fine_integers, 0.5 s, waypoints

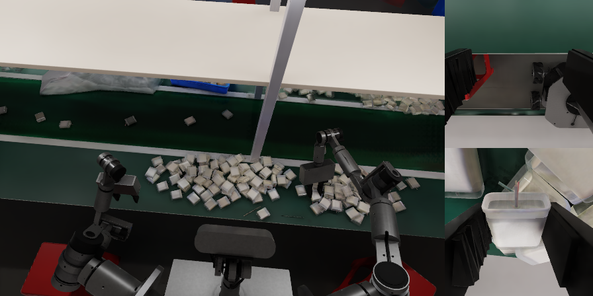R 466 -375 37, -41 -14 -90, 31 -95 0, 39. L 338 447 101, -4 1 -100, -1 -100 -1, 72. Camera -88 20 1179, 55 3 -83, 9 -100 2
46580,-37527,3711,29559,4717,-6684,3890,33795,44663,10141,-31281,185,633,7177

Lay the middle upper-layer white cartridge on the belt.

47396,-37417,8344,29527,5460,-6087,3365,33801,44652,10139,-31283,189,642,7177
